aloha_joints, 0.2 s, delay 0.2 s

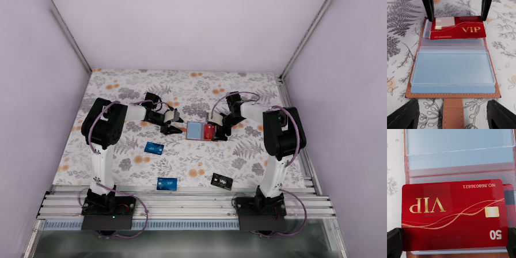R joints 15 114 70 -37 -29 -67, 346 -133 25, 1 50 -86, 99 -11 -6, 85. L joints -18 125 70 -9 60 60, 365 33 37, -6 -89 -45, -100 6 1, 58. Camera -110 4 850, 49 -4 -87, 0 -100 4
[-0.320, 2.184, 1.224, -0.163, 1.045, 1.055, 0.62, 0.259, 1.990, 1.218, -0.651, -0.513, -1.162, 0.91]

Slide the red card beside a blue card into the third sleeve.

[-0.320, 2.184, 1.224, -0.163, 1.045, 1.055, 0.62, 0.269, 1.949, 1.234, -0.650, -0.529, -1.159, 0.86]
